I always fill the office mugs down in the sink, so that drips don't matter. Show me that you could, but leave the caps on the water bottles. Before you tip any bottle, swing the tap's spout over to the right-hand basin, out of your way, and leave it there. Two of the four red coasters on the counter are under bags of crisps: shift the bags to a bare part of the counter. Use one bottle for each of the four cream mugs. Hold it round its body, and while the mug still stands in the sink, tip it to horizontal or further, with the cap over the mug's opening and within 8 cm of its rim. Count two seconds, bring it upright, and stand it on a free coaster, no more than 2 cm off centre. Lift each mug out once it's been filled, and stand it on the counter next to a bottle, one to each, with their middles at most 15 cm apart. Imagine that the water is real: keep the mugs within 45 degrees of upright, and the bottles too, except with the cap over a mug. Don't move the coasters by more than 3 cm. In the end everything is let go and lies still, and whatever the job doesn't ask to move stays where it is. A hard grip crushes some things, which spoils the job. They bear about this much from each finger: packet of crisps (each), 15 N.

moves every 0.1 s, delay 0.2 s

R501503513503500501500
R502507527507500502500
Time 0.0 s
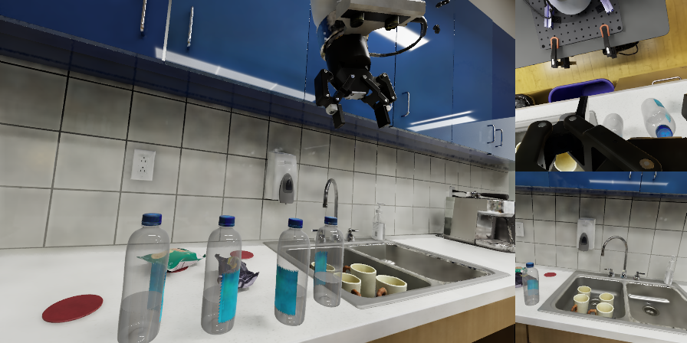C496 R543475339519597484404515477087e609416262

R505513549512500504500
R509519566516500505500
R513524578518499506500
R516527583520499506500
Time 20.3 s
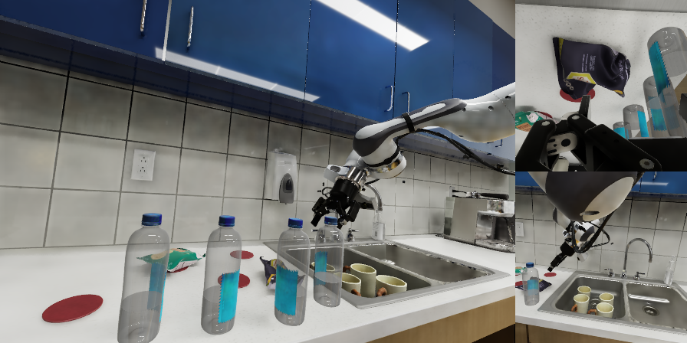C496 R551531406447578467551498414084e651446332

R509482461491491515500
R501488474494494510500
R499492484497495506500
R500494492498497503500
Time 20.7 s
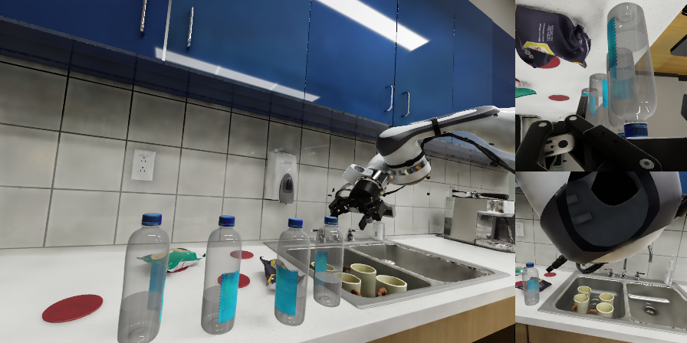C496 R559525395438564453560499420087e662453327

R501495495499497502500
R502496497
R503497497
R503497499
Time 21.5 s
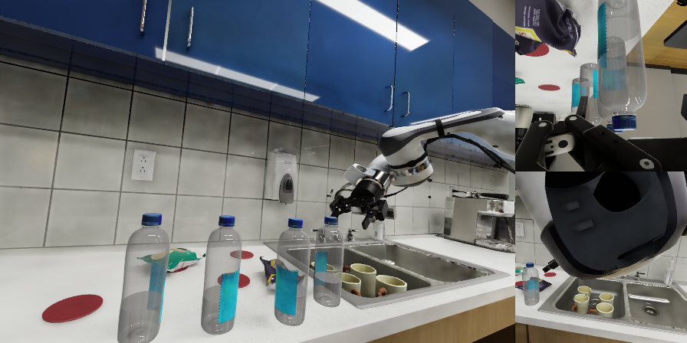C496 R559524391438560450563500422087e663455326

hold
hold
hold
hold
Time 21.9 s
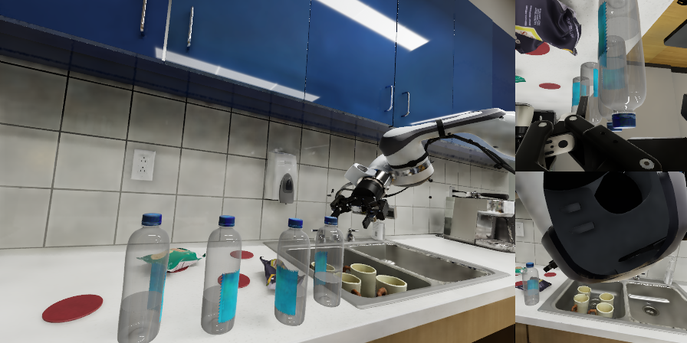C496 R559523391437560450563500422087e664455326

R492508495
R485516489
R476525481
R469533477
R467537476
R468537478
R473534481
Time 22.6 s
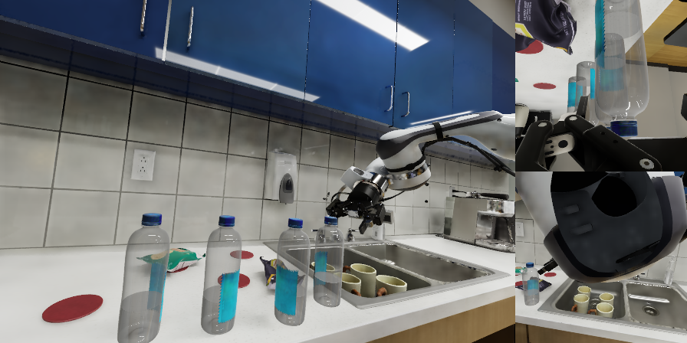C496 R554527386438559448564500423087e663456327

R477531485502502498500
R482526489502502498500
R485523492502503498500
R489518495502503498500
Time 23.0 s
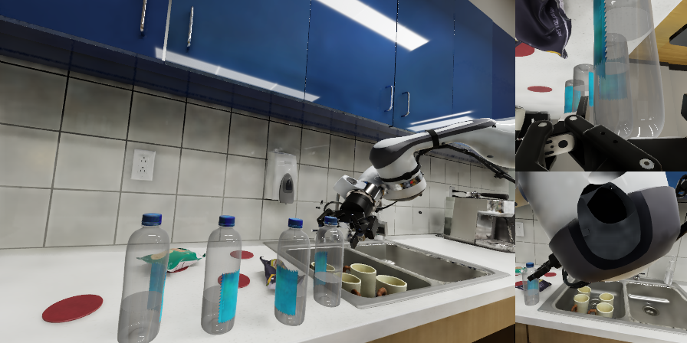C496 R546534380438558448564499423087e663456329

R491516498502502498500
R494513500502502498500
R494513501502502498500
R494512502502502498500
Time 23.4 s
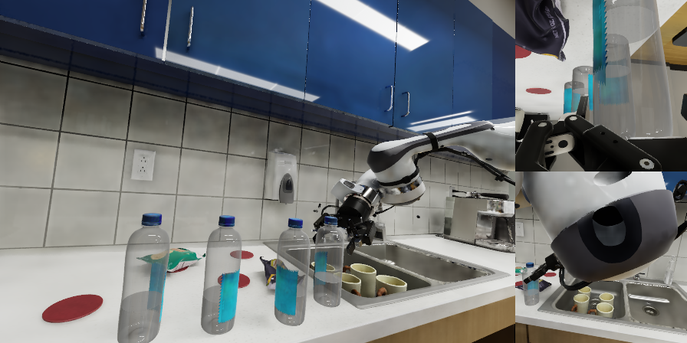C496 R544537378438558448564500423087e662457330

R495512502502502498500
R495511502502502498500
R495511502502502498500
R496511502502502498500
R496509501501502498500
R497506500
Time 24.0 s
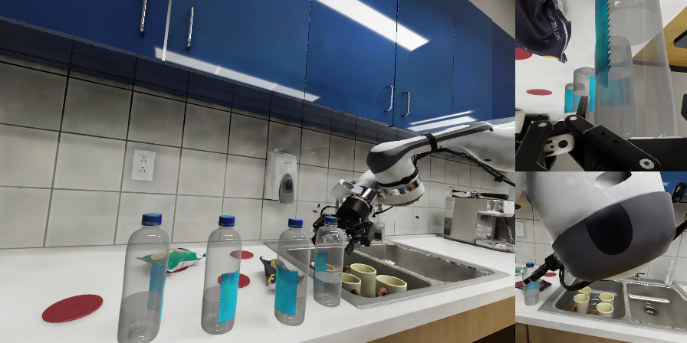C496 R543538378438559448564500423087e662457330

R498502500
R500500501500501500460
R501499501500501500460
R501499501500500500460
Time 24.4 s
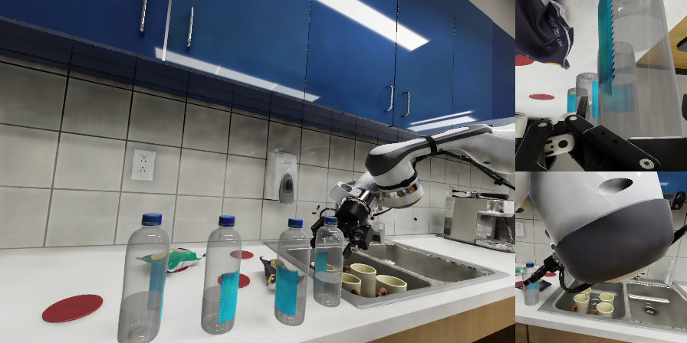C496 R542540378438560450563500422085e662458331

R501499501500500500460
R501499500500500500460
R501499500500500500460
R501485500500500500460
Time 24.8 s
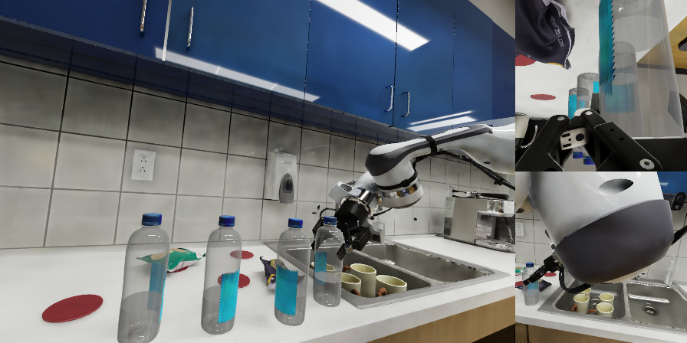C496 R542540379437560450562500422067e662458331

R501471500
R501461500
R502454499
R504463497
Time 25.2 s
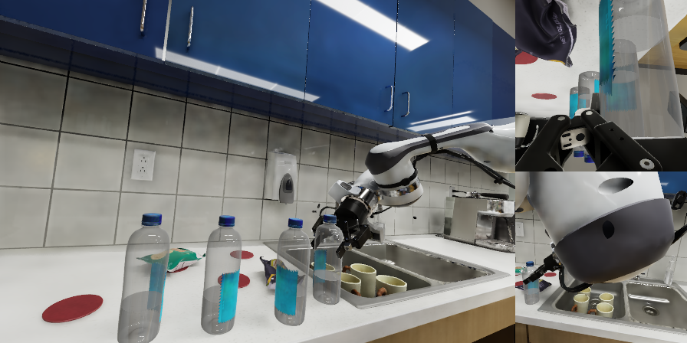C496 R542538379437560451562500421067e662457330

R504474496
R504484496
R503488496
R503489496
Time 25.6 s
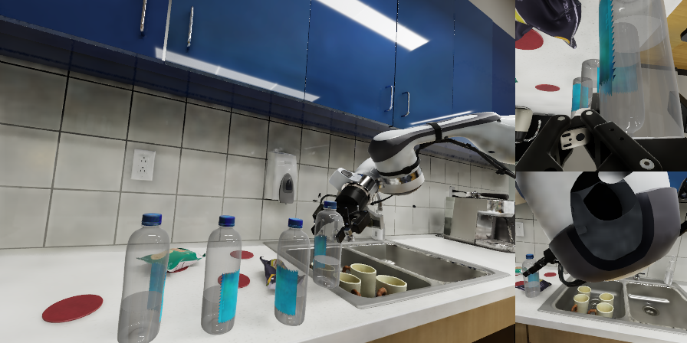C496 R542530380437561452561502421067e663456328

R503490498
R503494500
R503497501
R502500501
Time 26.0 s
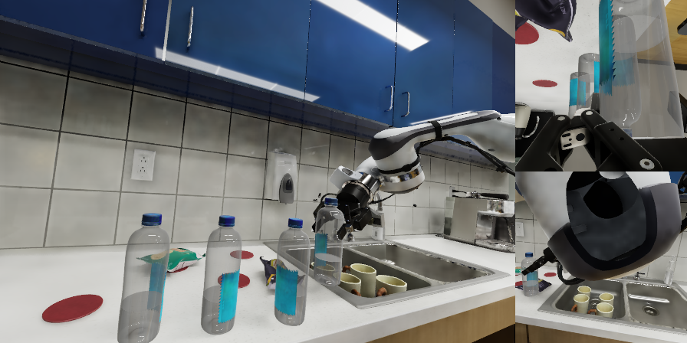C496 R542528379437559450562500421067e663455327

hold
hold
hold
hold
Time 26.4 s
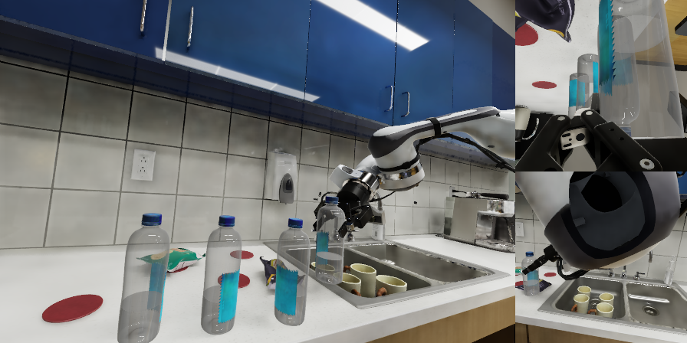C496 R543527379438560450562499421067e662454327

hold
R507502510502500499490
R515503521504500497490
R529505539506501493490
R541509553508502490490
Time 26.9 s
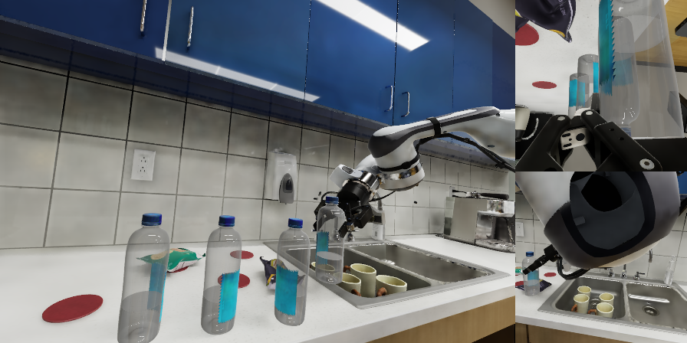C496 R543527380438560450562500422067e662453327

R549512565510502487490
R552514570510502485490
R552515573510502484490
R552516574510502483490
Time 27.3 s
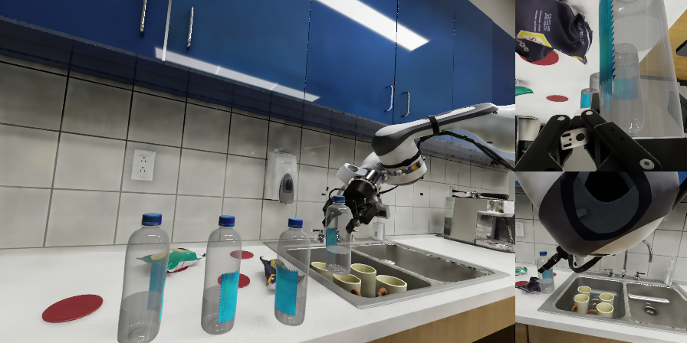C496 R554527394440568457560501420067e660451327

R552516575510501482490
R553516575510501482490
R554517573511502480490
R554518572512502479490
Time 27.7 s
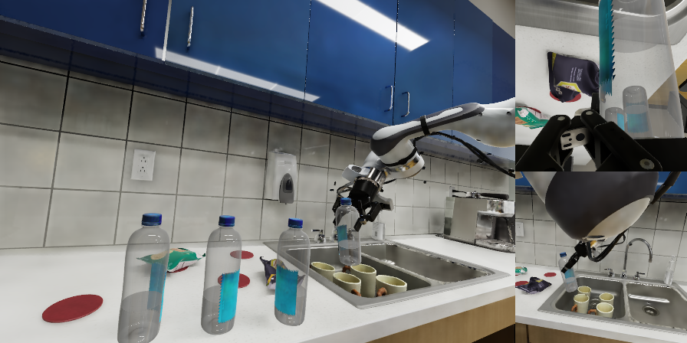C496 R569529414449579466557502418067e655449332

R547521558513502476490
R540523545514501473490
R531525530515501471490
R525526523517502470490
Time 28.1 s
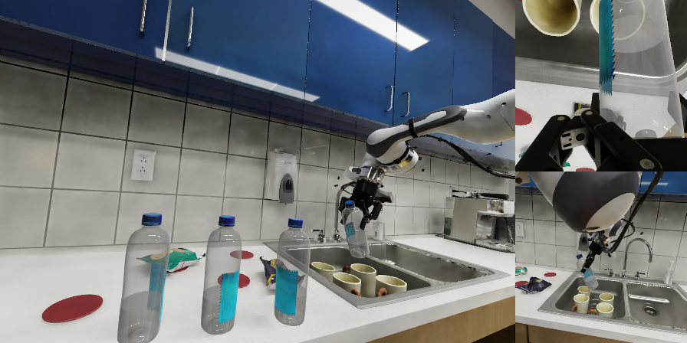C496 R583532433463590478556503417067e648447337

R521528516518503470490
R520531511519503470490
R520534507519503470490
R519535505519503470490
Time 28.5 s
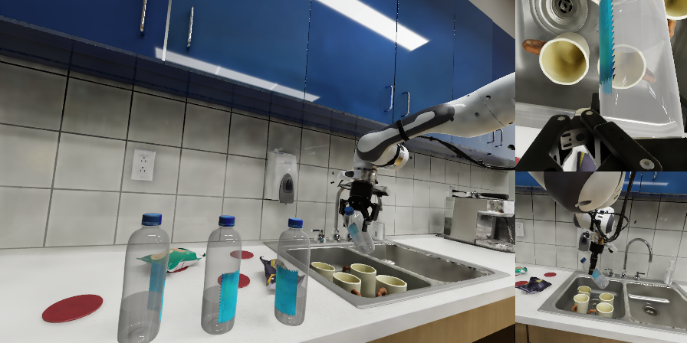C496 R589536441487599492557501418067e641442338

R517535504520502471490
R515534504520502472490
R512533503520501473490
R509532502520501473490
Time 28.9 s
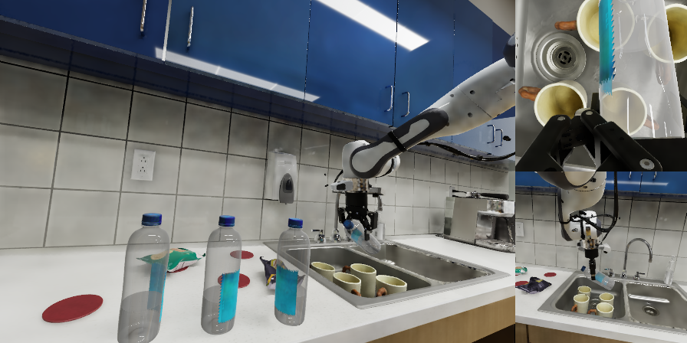C496 R594544444515598509557499418067e632436337

R506532501521500474490
R502533500521500475490
R501532499519499477490
R501531497518500478490
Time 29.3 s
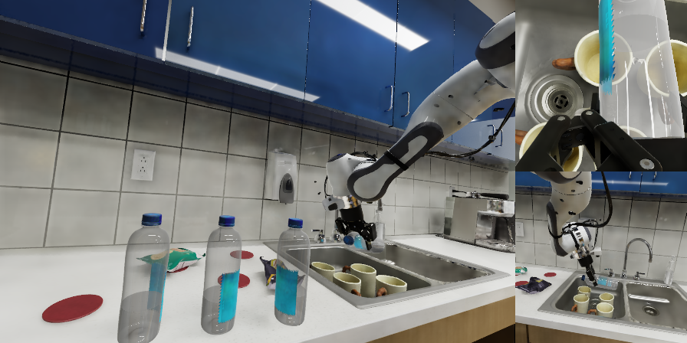C496 R598552446542587525556498417067e622435340

R500528497515500483490
R497527498512499487490
R496524498508499492490
R496522497505498496490
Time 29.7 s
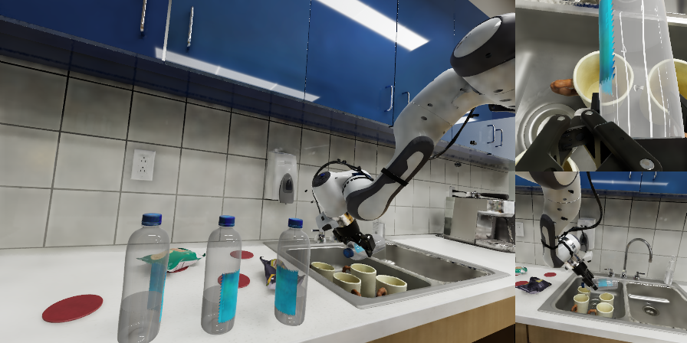C496 R600556446559571537555498416067e614436344

R496519497503498499490
R496518498503498500490
R495518497503498500490
R494518497502498500490
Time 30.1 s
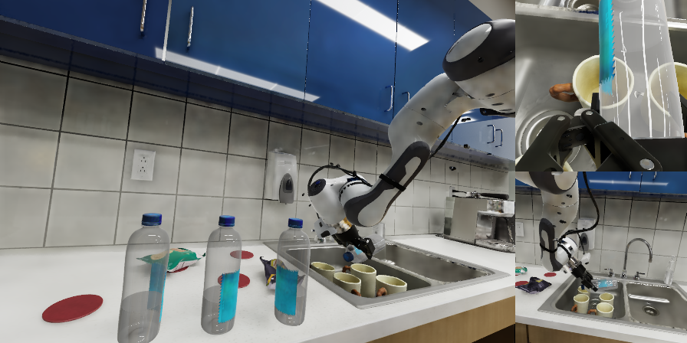C496 R600558446563567540554498416067e612438346

R494517496
R495513496
R497507498
hold
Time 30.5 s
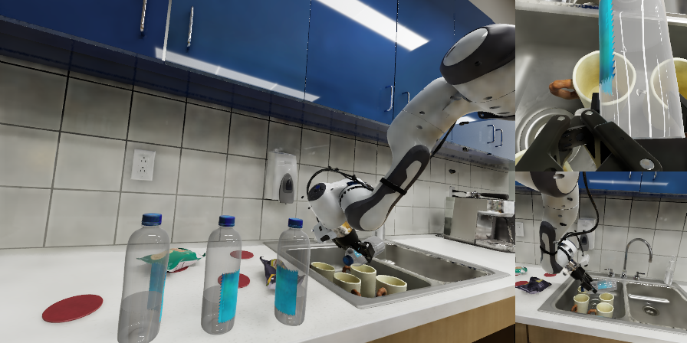C496 R599561446563566541555499417067e612439347

hold
R500497501
R500498501
R500498501
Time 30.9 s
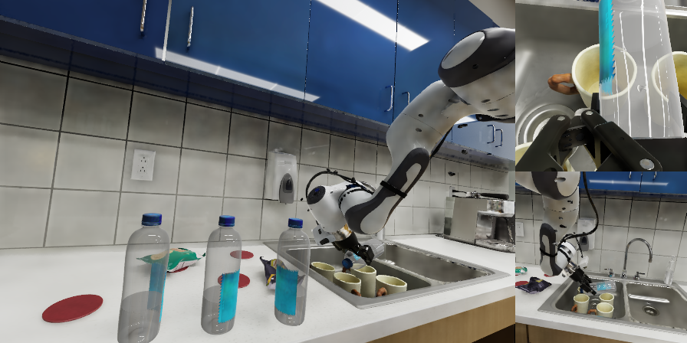C496 R599563446563566542556500417067e612440348

R500498501
R500498501
R500498501
R500498501
R500498501
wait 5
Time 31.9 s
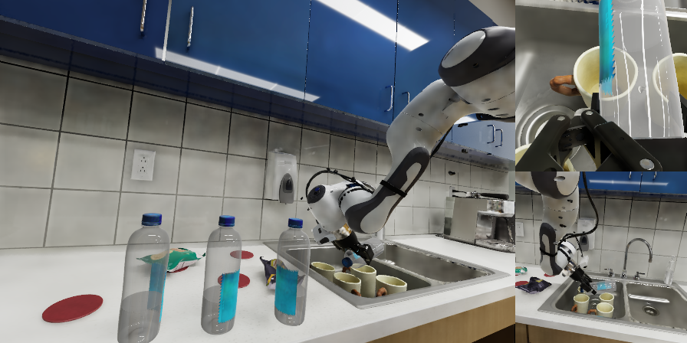C496 R599562446562566542556500417067e612439348

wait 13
R499496498497500504490
R499492498495500508490
R499483497491500514490
R500474497488500519490
R499469496486500522490
R498466496485500524490
